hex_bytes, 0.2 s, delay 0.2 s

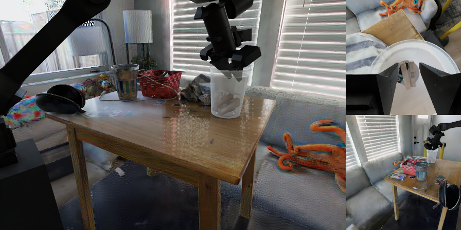R 176 118 594, 42 88 20, 44 0 -90, 37. Camera 229, 0 37 93, 100 1 0

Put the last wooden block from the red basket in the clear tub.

8CF7D0644816911782909
